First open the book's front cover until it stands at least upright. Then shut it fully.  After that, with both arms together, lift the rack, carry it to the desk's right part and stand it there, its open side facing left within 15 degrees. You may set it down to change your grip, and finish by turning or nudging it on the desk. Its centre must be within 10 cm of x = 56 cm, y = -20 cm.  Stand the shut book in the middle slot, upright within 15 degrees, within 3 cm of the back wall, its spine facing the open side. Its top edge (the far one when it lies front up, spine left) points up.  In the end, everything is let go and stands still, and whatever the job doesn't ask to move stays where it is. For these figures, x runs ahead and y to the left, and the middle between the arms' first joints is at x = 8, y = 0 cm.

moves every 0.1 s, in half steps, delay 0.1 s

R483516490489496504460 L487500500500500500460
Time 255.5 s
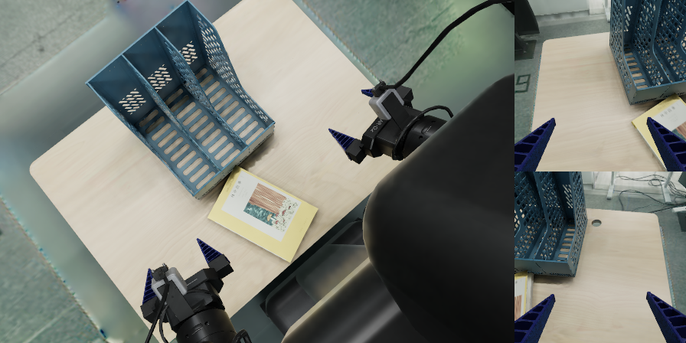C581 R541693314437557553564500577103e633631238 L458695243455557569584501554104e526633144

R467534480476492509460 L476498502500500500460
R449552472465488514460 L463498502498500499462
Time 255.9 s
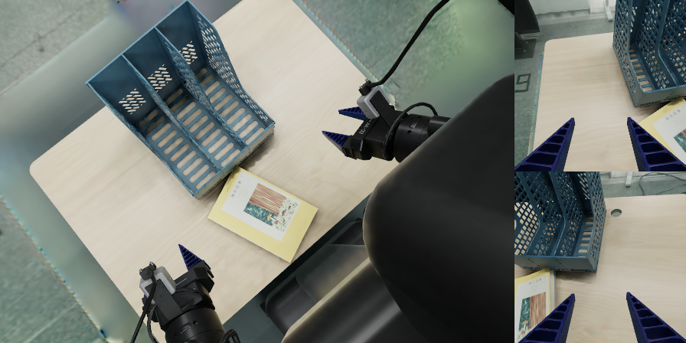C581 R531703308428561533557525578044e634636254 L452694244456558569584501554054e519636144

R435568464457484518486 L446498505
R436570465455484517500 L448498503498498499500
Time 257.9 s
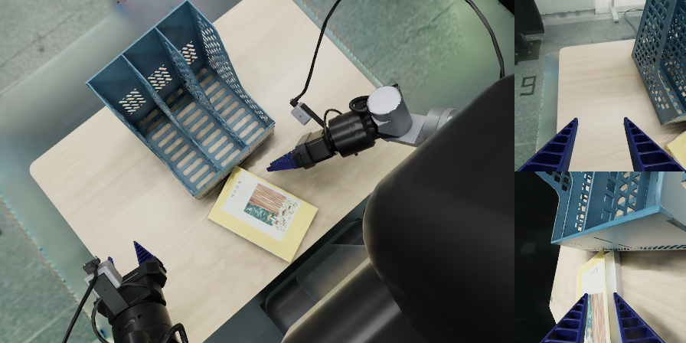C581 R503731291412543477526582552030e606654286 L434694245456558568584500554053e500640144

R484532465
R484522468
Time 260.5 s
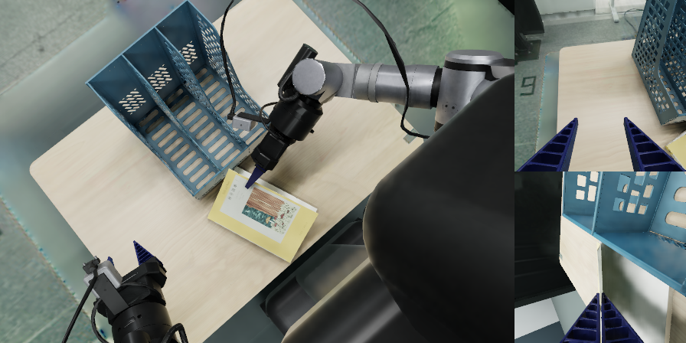C581 R491725279444556439526582551004e579649306 L434694245456558568584500554053e500640144

hold
R508500486500510500497
R515500474500520500497
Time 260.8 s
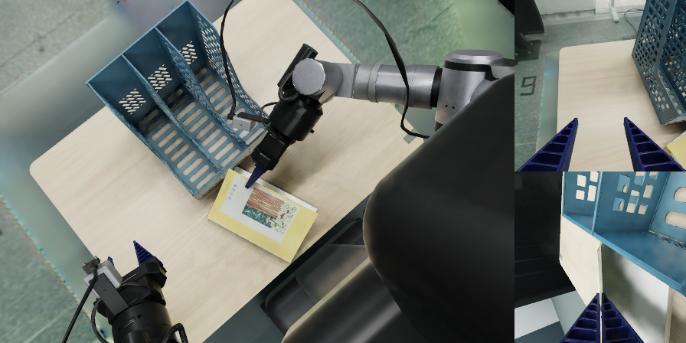C581 R491725279442556441528582551004e582649305 L434694245456558568584500554053e500640144

R525498454498526499497
R528496446499528502497
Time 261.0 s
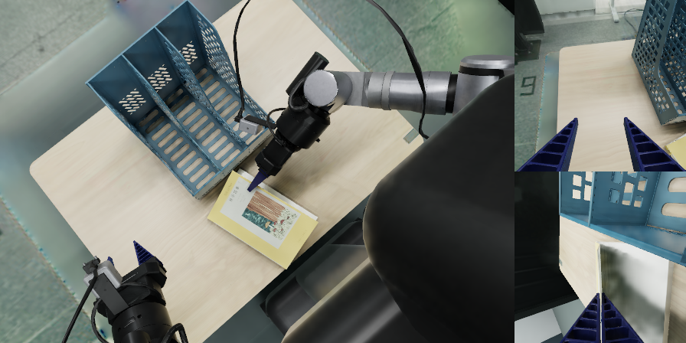C581 R493726275437557448534581547003e590650303 L434694245456558568584500554053e500640144

R531496441499530502497
R529496442497532500497
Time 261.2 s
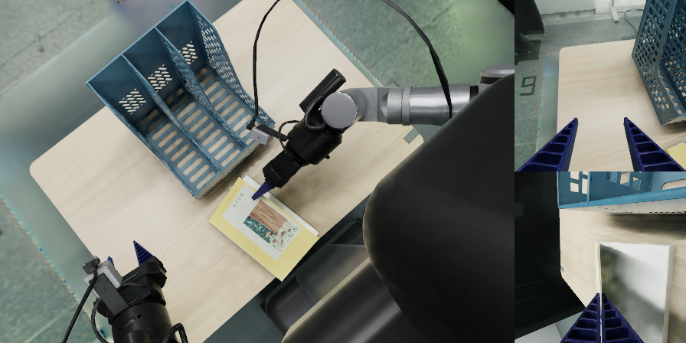C581 R496726270431557455539581543003e599651299 L434694245456558568584500554053e500640144

R526494445499526502497
R523494452499522502497
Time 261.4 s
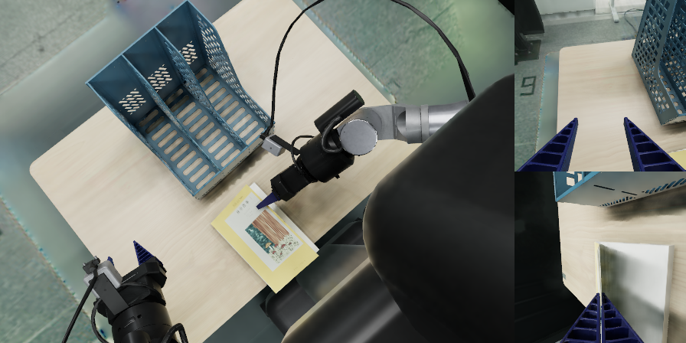C581 R499726265427557463543581539003e606651294 L434694245456558568584500554053e500640144

R515496466499516502497
R511496476497510500497
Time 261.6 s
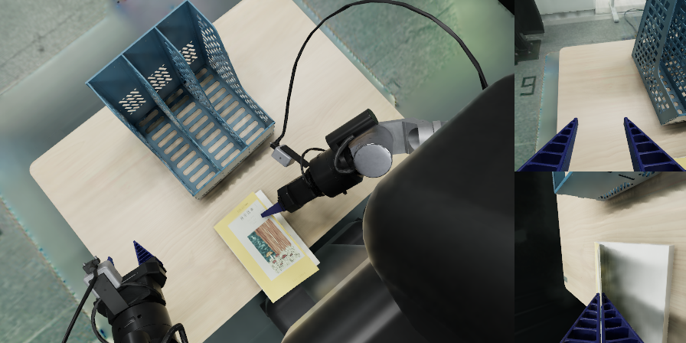C581 R501726261424557467545581536003e610651290 L434694245456558568584500554053e500640144

R504496488
R499496494
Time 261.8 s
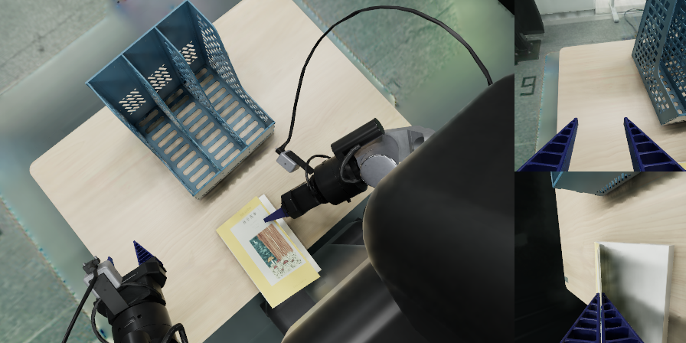C581 R502726260424557468546582535003e611651288 L434694245456558568584500554053e500640144

R497496500
R497496500
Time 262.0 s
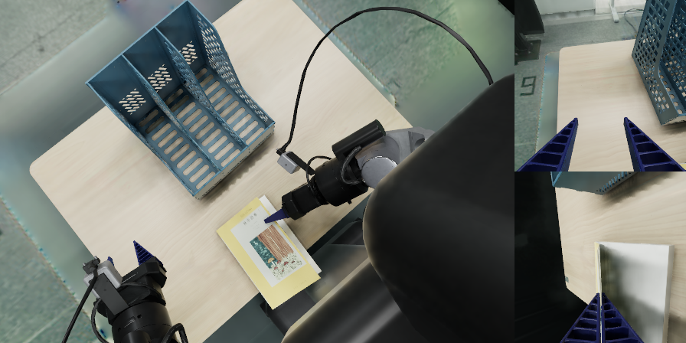C581 R502725260424556469546582535003e611651288 L434694245456558568584500554053e500640144

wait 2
R486484489503498492527
R474472481506494485527
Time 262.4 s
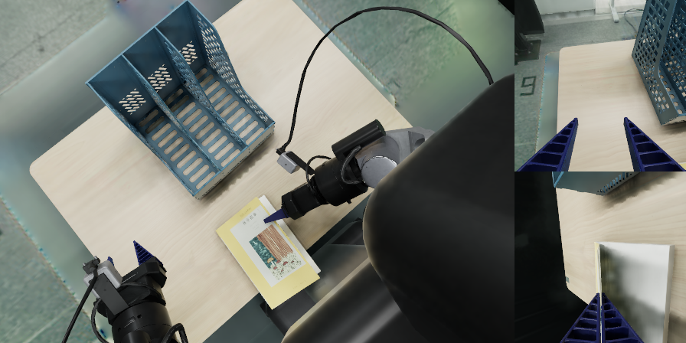C581 R501725259426559469549580535010e610652287 L434694245456558568584500554053e500640144

R456450472511490478519
R451446469513490472500
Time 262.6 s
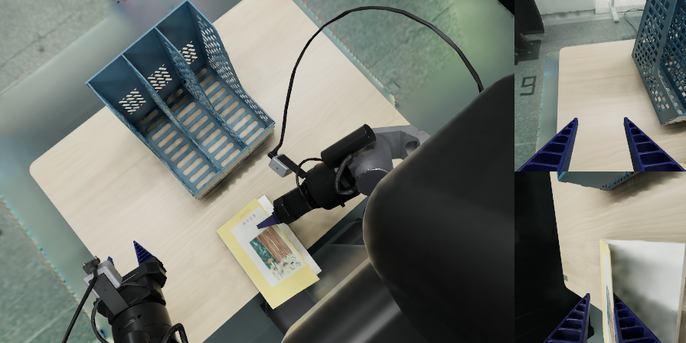C581 R498722256433567468555574540028e606655284 L434694245456558568584500554053e500640144

R439444465512490474500
R440458463510488470500
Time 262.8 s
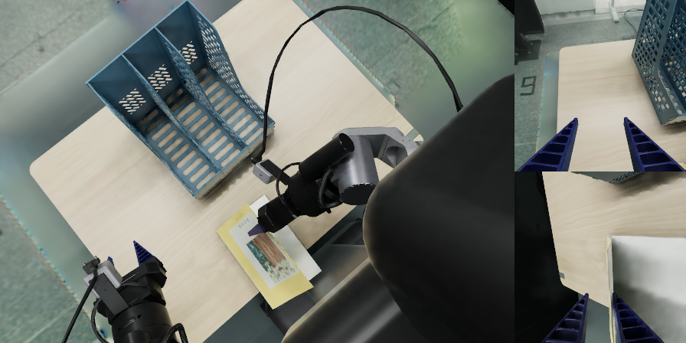C581 R492716252441575469561566544029e596658281 L434694245456558568584500554053e500640144

R438470459508486469500
R435480459507488470500
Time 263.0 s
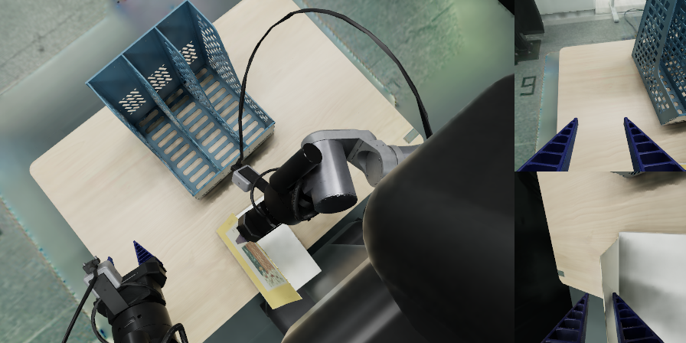C581 R486712248452582468566558548029e582659280 L434694245456558568584500554053e500640144

R445496464508492473500e366474520
R469502482505496486500e424474535 Le497500500
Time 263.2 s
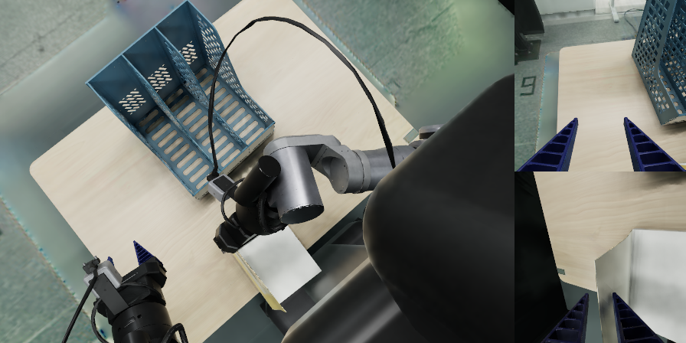C581 R480711243461586468570550550029e569657282 L434694245456558568584500554053e500640144

R493508502505496496500e475484534 Le497500500
R504508505e492490527 Le497500500
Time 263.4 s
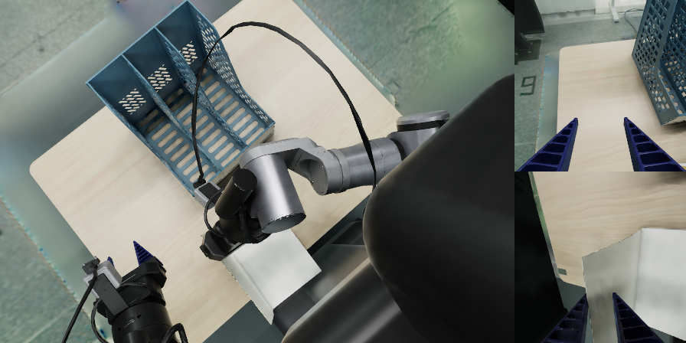C581 R479711243463587469570549552029e564655286 L434694245456558568584500555053e500639144

R502504504e494490525 Le497502500
R480504490504496491500
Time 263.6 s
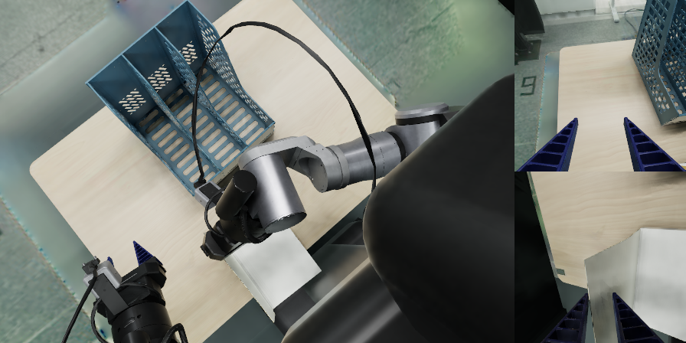C581 R479711242463587469570548552029e562654287 L434694245456558568584500555053e500639144

R480504490504498491500e450478510 Le499502502
R481500488502500494500
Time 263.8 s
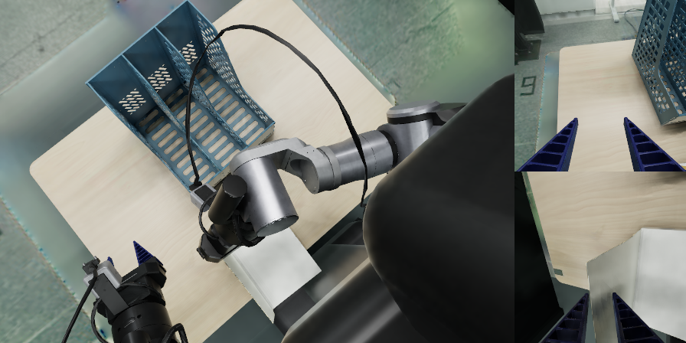C581 R476711240466589469571546553029e559653287 L434694245456558568584500554053e500639144

R496508502504498495500e475480524 Le499502502
R489504494504498495500e466476519
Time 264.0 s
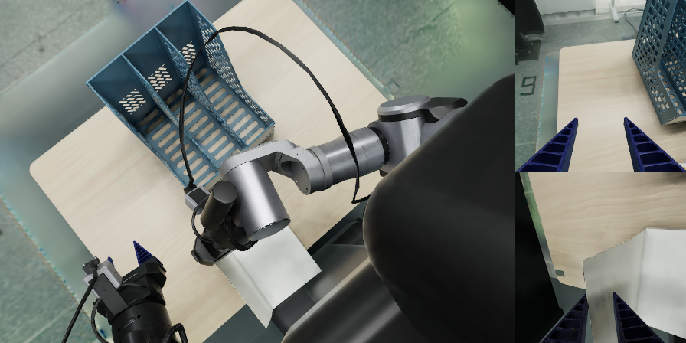C581 R475711239468589469572544554029e555650289 L434694245456558568584500554053e500639144

R493506502
R497502500
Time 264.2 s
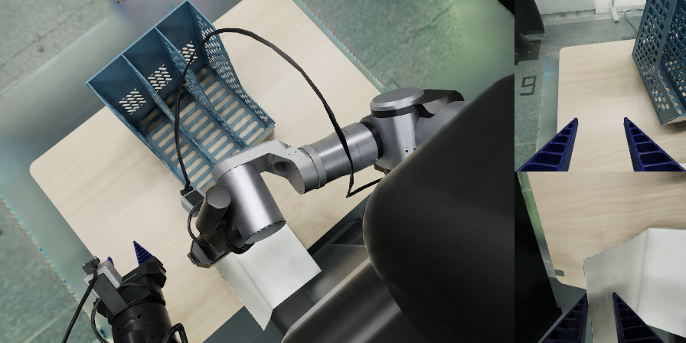C581 R474712239469590471572542555029e553649290 L434694245456558568584500554053e500639144

R500502503
R500502503
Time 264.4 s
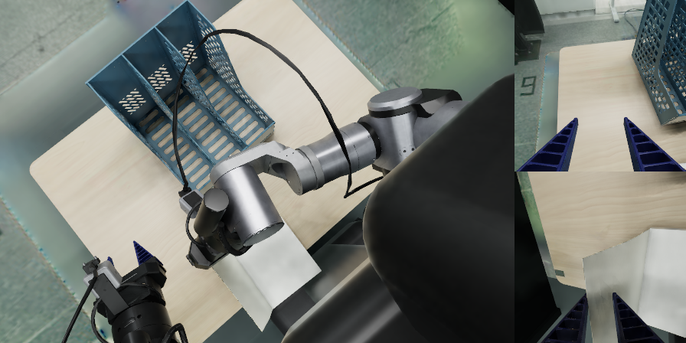C581 R474712239469590471572542555029e553649290 L434694245456558568584500554053e500639144

R500502503
R500504503
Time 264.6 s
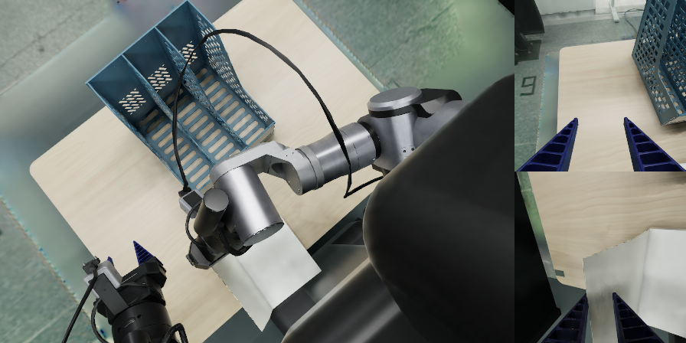C581 R474712239469591471572542555029e552649290 L434694245456558568584500554053e500639144

R500502503
hold
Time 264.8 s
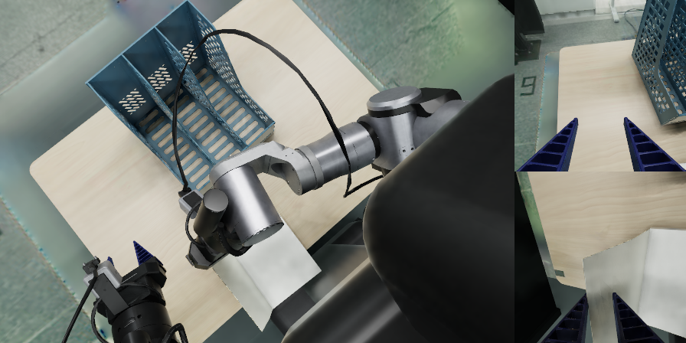C581 R474712239469591471572542555029e552649290 L434694245456558568584500554053e500639144

hold
hold
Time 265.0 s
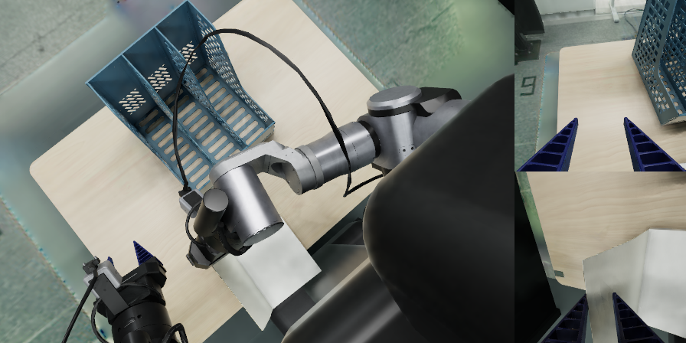C581 R474712240469591471572542555029e552648290 L434694245456558568584500554053e500639144

hold
R521498516496502509500
R543496532494504518500
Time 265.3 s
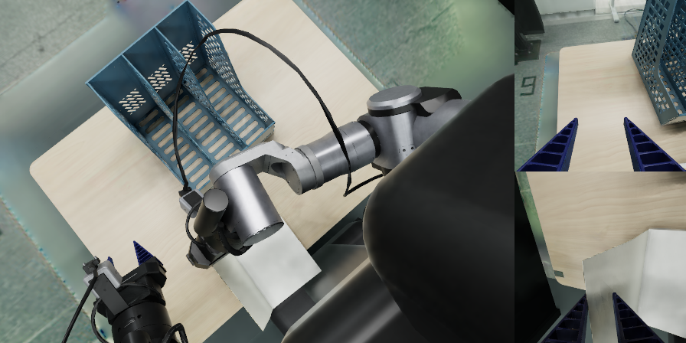C581 R475711241466589470571545554029e557650292 L434694245456558568584500554053e500639144

R570508550493508530500
R579510549490510540500e685514540
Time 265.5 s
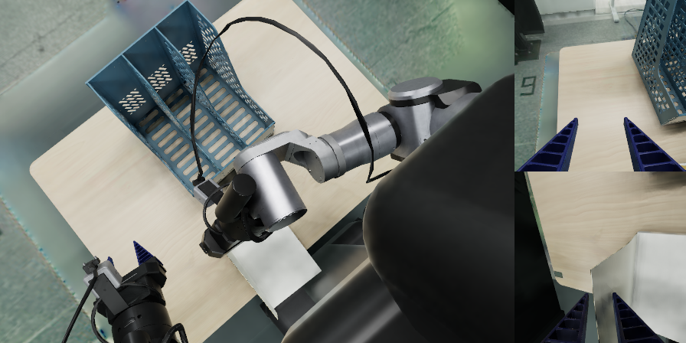C581 R481712247456584470567554551029e570652297 L434694245456558568584500554053e500639144

R589534551489514542500
R583544547487516545500
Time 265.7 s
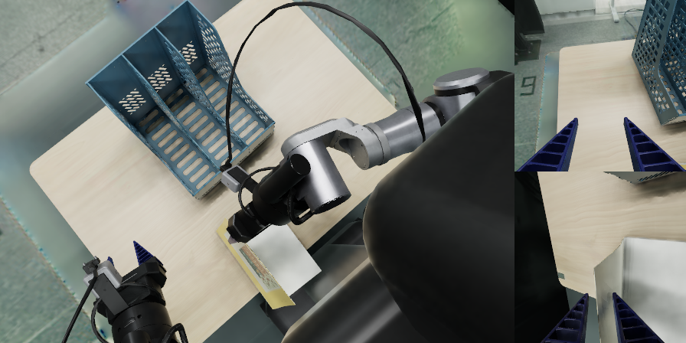C581 R489714253441575469559566546029e589651299 L434694245456558568584500554053e500639144

R576558542485516536500
R564566538490512527500
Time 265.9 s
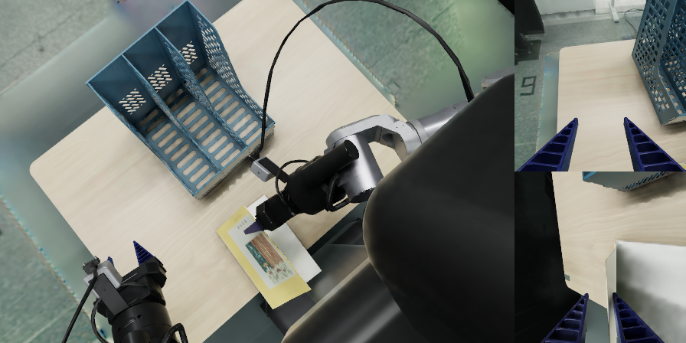C581 R497719257429563468551577539029e602649301 L434694245456558568584500554053e500639144

R552570534494506515500
R544572531496502505500
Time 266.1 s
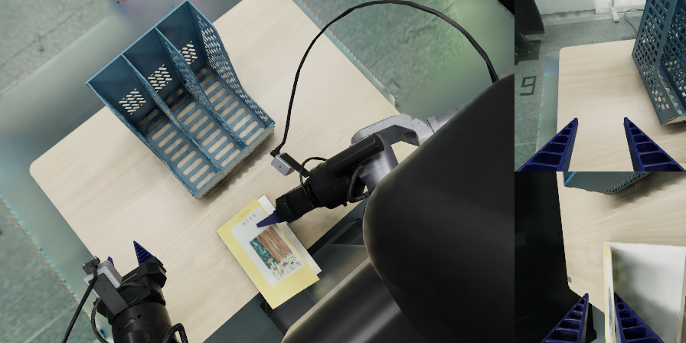C581 R502726260424556469546582534029e604646305 L434694245456558568584500554053e500639144

R542558534
R548548536
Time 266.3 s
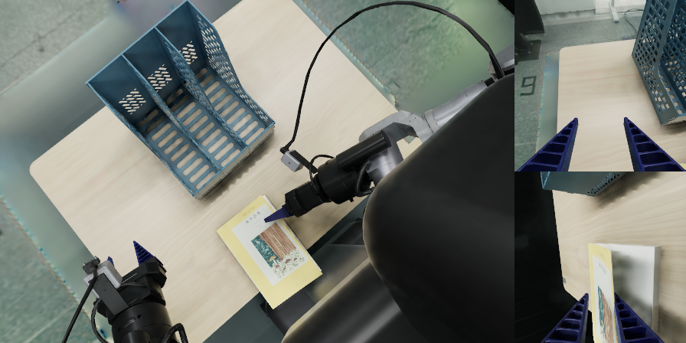C581 R506732263423555469546582533029e600643310 L434694245456558568584500554053e500639144

R549506549508500496500
R549466559516500492500
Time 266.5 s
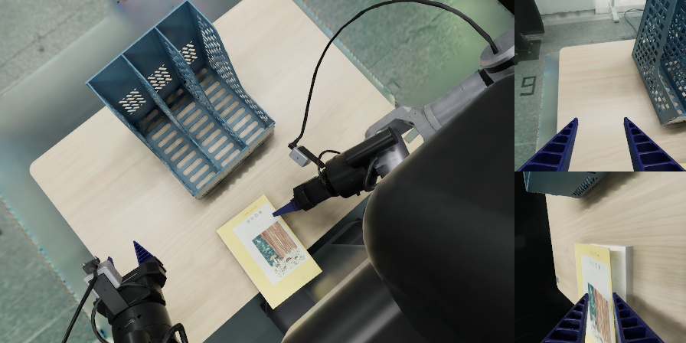C581 R511734268424558470547580536029e602640312 L434694245456558568584500554053e500639144

R533428560520504493500
R520410557524504491500
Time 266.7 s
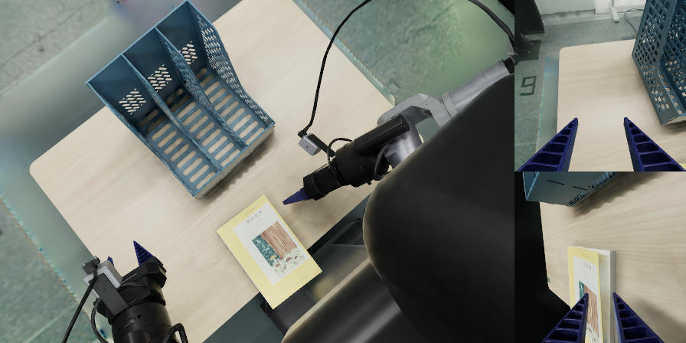C581 R516728275427563475550575543029e612637310 L434694245456558568584500554053e500639144

R497408570527508490500
R479412579530508490500
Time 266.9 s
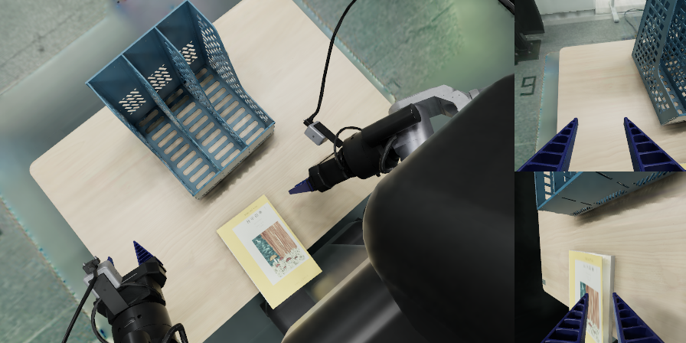C581 R517719282430569483555568549029e620635306 L434694245456558568584500554053e500639144

R464420578531506488500
R457424578533504490500
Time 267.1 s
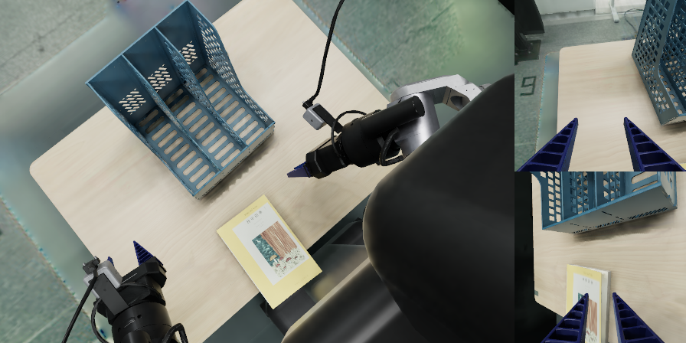C581 R514712290433574493560559555029e621636304 L434694245456558568584500554053e500639144

R453424580533504490500e455524514 L508498523498498499500
R455426581533504490500e439524522 L517498545498494499500
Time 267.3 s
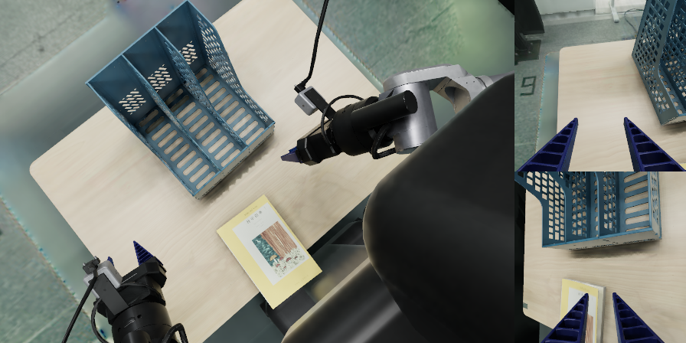C581 R510705298437578503563548561029e617638306 L434695246455560567583501555053e501642147

R453426580533504490500 L528492576503492500500
R453426583534504488500 L536494589503490500500
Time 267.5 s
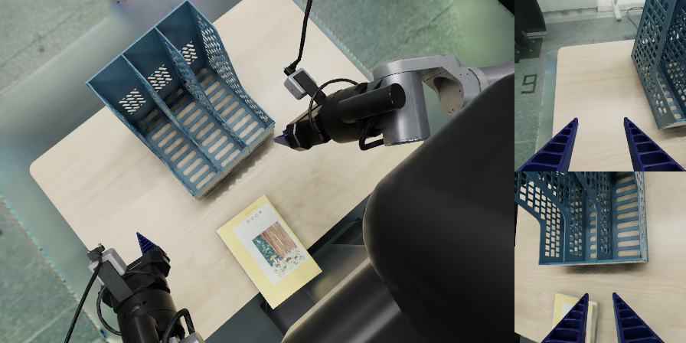C581 R506698307442580513566538565029e610639309 L436694253453560565581501558053e505648154

R452424581534504488500 L539492599506490499500
R455426581534504488500 L539492599506490499500e521542588
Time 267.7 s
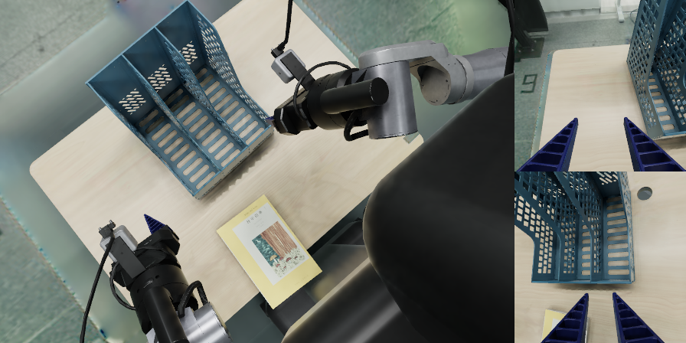C581 R502691315446581524569526568029e601639314 L440693263450558564579501561053e509653163

R455428581534504488500 L540498597503490500500e510532587
R456430582534504485500 L540498600500492500500
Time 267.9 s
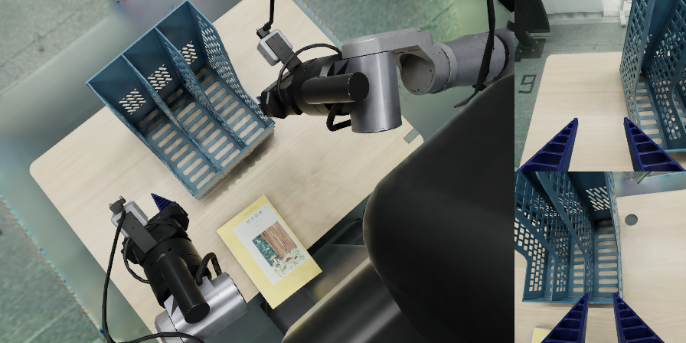C581 R498683324450579535571514569029e591637318 L443693272447558562576501565053e512657173

R450444580526504489500 L534502595501492498500
R444456578519502494500 L526506589503492500500e463518567
